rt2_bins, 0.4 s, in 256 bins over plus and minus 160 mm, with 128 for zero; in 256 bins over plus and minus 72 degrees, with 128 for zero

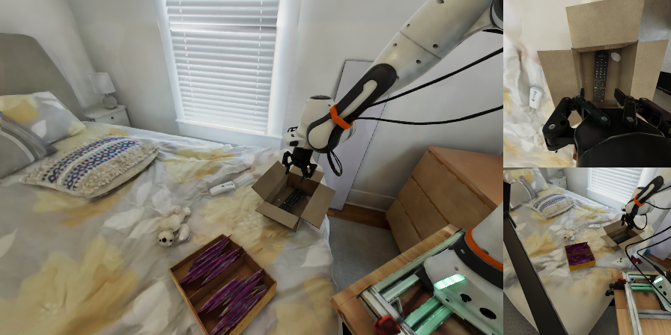R 526 161 142, 8 4 -100, -89 -44 -9, 74. Camera 26 615 624, 74 -36 -56, -42 -91 4

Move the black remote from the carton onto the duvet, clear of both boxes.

0 134 112 79 124 133 128 43
